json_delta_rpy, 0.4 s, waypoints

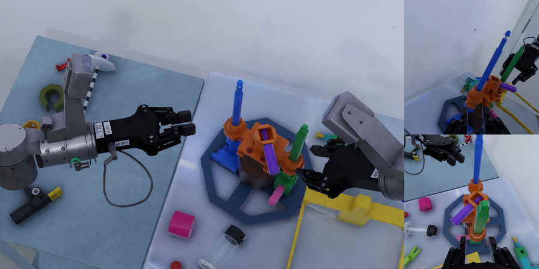R 478 -83 158, 21 67 -71, 95 -30 0, 35. L 492 114 143, 48 -87 -6, -79 -47 40, 23. Camera 104 -29 1031, 39 12 -91, 29 -96 0

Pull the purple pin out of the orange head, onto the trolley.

{"right": {"position": {"x": 0.1, "y": -3.7, "z": 5.6}, "rotation": {"roll": 0.1, "pitch": -0.4, "yaw": -0.2}, "grip": 0.52}, "left": {"position": {"x": -20.6, "y": -44.8, "z": 4.7}, "rotation": {"roll": -16.4, "pitch": 22.4, "yaw": -3.7}, "grip": 0.33}}
